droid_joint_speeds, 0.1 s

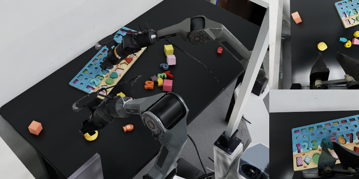R joints 34 138 -111 -29 39 53, 525 -23 52, 56 4 -83, -2 -100 -7, 27. L joints -4 82 -37 -9 20 10, 312 266 107, 46 -7 -88, -15 -99 0, 49. Camera -267 723 1117, 43 -50 -75, -77 -64 -1

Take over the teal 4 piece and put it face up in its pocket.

[0.01, 0.04, 0.07, -0.07, -0.09, 0.08, 1.00, 0.00, 0.00, 0.00, 0.00, 0.00, 0.00, 0.51]
